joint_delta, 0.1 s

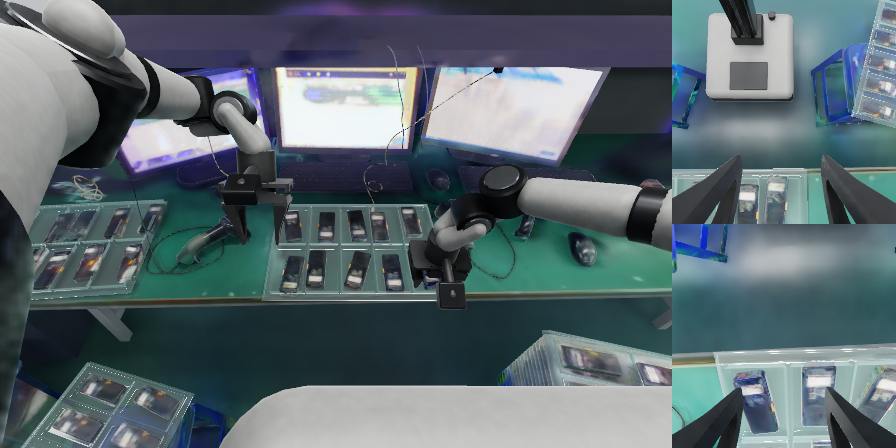R joints -49 43 -66 -92 -53 -43 -59, 441 -128 138, 0 0 -100, 2 100 0, 51. L joints -81 19 -108 -37 44 -89 -99, 417 179 298, -52 0 -86, 0 100 1, 50. Torso joints 707. Base. Camera 63 61 693, 70 0 -72, 0 -100 0

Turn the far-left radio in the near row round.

R500500500500500500500501 L500500500500500500500501 B510500500
